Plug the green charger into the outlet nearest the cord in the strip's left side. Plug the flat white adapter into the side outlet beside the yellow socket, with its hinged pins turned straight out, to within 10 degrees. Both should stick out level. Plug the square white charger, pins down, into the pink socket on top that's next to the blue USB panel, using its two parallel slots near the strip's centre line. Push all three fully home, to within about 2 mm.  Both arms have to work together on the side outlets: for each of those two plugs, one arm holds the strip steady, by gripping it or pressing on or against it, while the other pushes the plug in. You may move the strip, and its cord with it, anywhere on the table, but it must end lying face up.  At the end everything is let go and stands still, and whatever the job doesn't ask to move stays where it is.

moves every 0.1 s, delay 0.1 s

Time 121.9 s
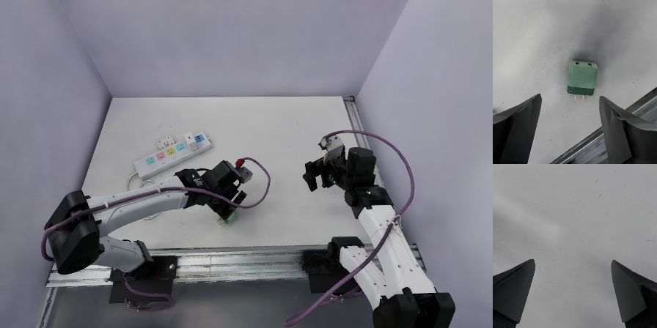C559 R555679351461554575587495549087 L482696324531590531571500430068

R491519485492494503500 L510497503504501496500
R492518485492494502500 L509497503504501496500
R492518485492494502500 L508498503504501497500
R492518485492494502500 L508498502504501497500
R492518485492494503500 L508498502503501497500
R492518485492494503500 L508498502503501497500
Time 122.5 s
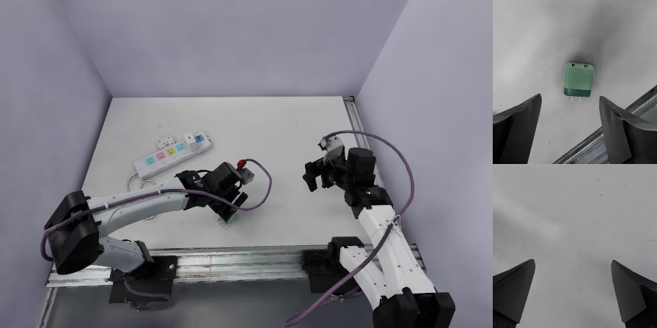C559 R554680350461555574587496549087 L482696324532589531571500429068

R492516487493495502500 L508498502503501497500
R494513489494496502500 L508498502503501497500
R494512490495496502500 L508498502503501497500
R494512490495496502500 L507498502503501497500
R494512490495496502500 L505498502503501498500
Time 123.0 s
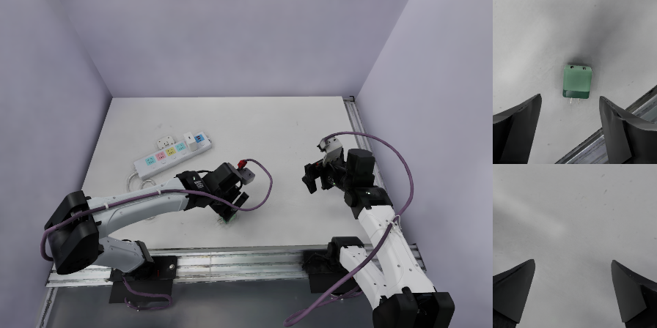C559 R554681349460556572586497550087 L484696324534588533570499429068

R494511490495496502500 L502498502
R494511490495496502500 L501498502
R495509491495496502500
R495507493496497501500
R496507494497497501500
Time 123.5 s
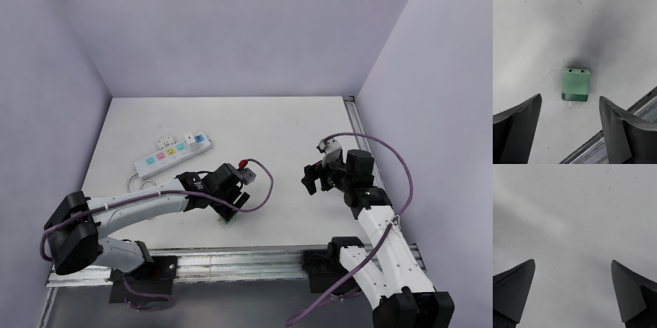C559 R553682348458557571586498552087 L484696324534588533570500429068

R496506494497497501500
R496506495497497501500
R496506495497497501500
R496506495497497501500
R496506495497498501500
R496505494497498501500
R497505495497498501500
R497505495497498501500
R497505496498498501500
R497504496498498501500
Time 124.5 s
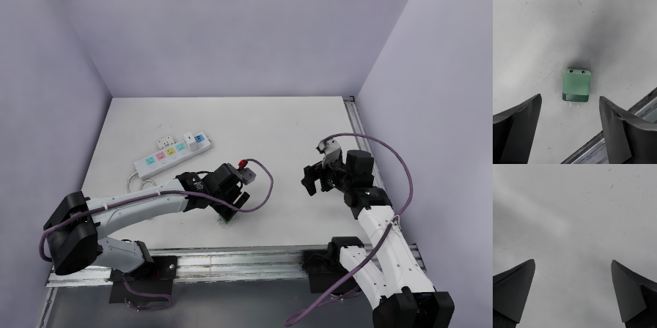C559 R553682348458558570585499552087 L484695325535587534570500428068

R497504496
R497505496498498501500 L501513498499501500500
R497504496 L503526496499504500500
R497504496 L503535495499505500500
R497505496 L505538495499505500500
R497505496498498501500 L507534498499504499500
R497505496498498501500 L508530500499503499500
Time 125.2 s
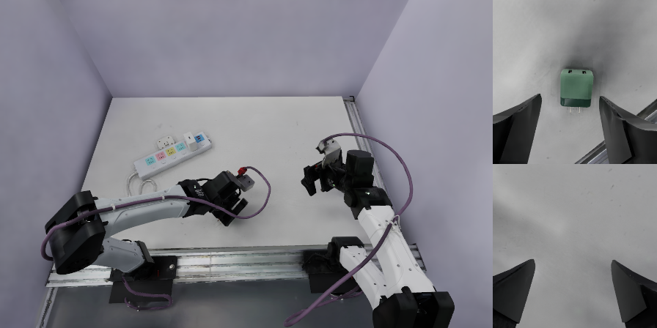C559 R553682348458558570585499552087 L483705323535588533567501426068

R497505496 L507525501
R498505496 L507523501
R498505497 L505518500
R498505497 L504514499
R499504498 L504509499
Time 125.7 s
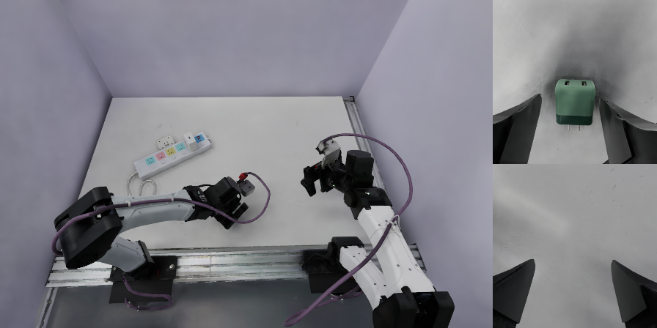C559 R553683347457558569585499553087 L484711324536587534567502426068

R499503498 L503508498
R499503498 L502508497
R499503498 L501509496497501501500
R499503498 L501509496497501501500
R499503498 L500509496497501502500
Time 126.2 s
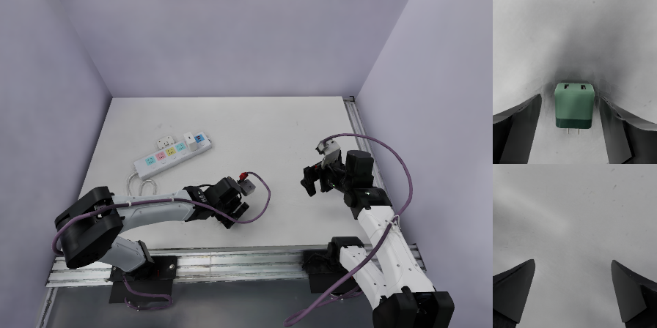C559 R553683347457558569585499553087 L485711324537586535567501426068

R499503498 L500509496497501502500
R500502498 L500509497497501502500
L500509497497501502500
L500509497497501502500
L500509497497501502500
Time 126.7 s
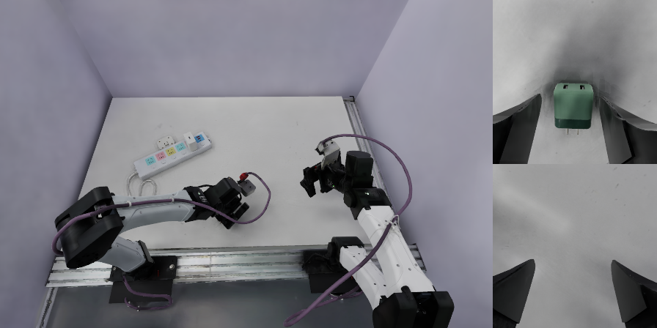C559 R552683347456558569584500554087 L485711324537586535566502425068

L500509497497501502500
L500509497497501501500
L500507497497501501500
L501504498
L501502499
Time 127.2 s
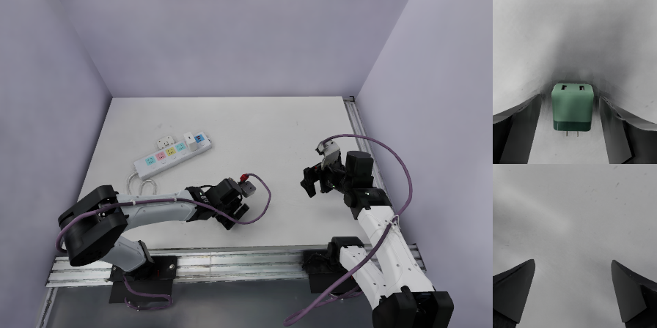C559 R553684347456558568584500554087 L484713323536587533566501425068

L500502499
hold
hold
hold
hold
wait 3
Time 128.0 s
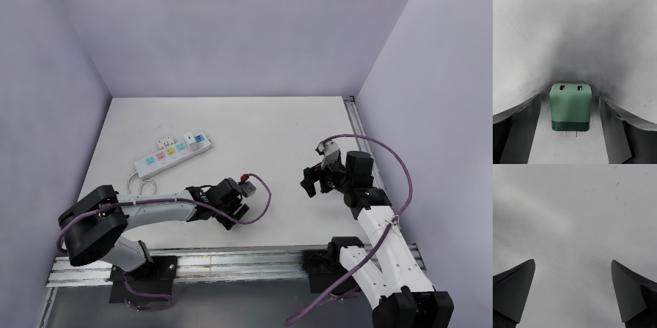C559 R553684347456558568584500554087 L485713323537587532566500425068

hold
hold
hold
L500500500500500500460
L500500500500500500460
L500500500500500500460
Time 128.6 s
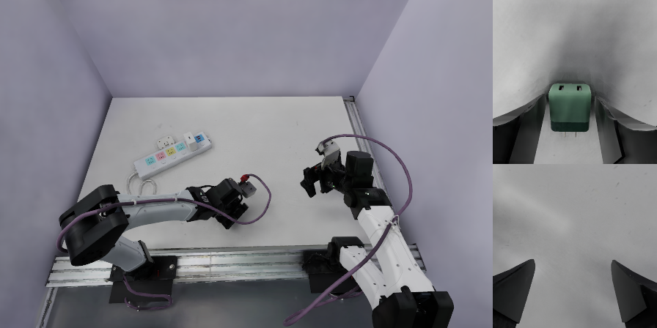C559 R553684347456558568584500554087 L485713323537587532565500424041

L500500500500500500460
L500500500500499500460
L500500500500500500460
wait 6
L492486511500495500490
L485472522500491500490
R487493518500500499500 L477459529499488501490
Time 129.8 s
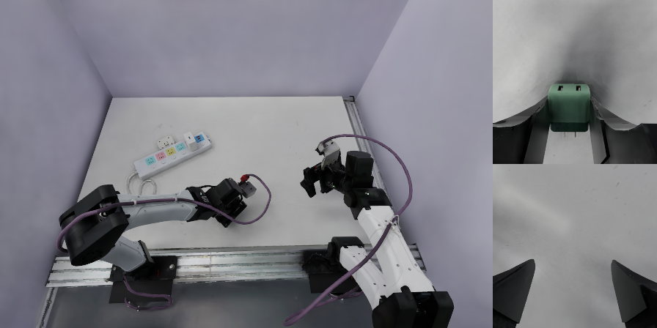C559 R553684347456558568584500554087 L484713324536588531567499426041

R474486536500500497500 L473446532500486500490
R459481552502501496500 L471439529501487499490
R451474563506503497500 L466441525501487499490
R448472563510506498500 L461449527500484501490
R446470560513508500500 L458455531498482501490
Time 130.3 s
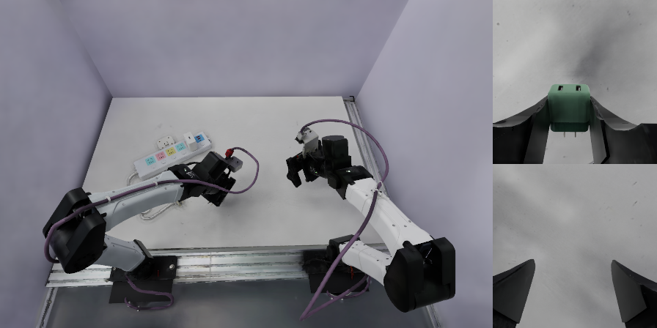C559 R538685358455566560580500559087 L473696338529587539581500441041

R440473555513508501500 L458464541498479501490
R436479549513508503500 L459472549498477501490
R433483542512508504500 L458482552498476501490
R431484538513508505500 L457491551496476502490
R428485531513508506500 L453492549497475501490
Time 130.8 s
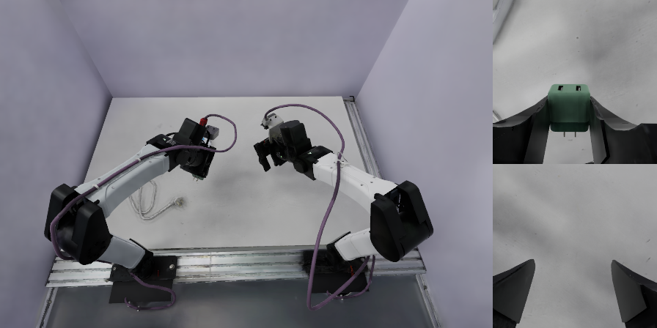C559 R513686371456564564580495560087 L457688357517588544594499466041

R426486527513508507500 L451490549498475500490
R425489519513508508500 L447490547499474500490
R425491515512508509500 L444491544500475500490
R426494508512508510500 L441493540499475501490
R426495504511508511500 L439494537499475501490
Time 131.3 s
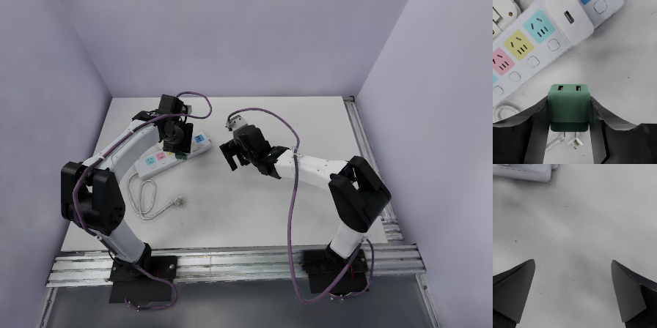C559 R485692374455558568580492560087 L437688376503589545600499495041

R427496497511508511500 L436495533499475501490
R427497492511508512500 L434496529500475501490
R429499487510508513500 L432499524499476501490
R431501483510508513500 L432500523500476501490
R434502479509508514500 L434508524500477501490
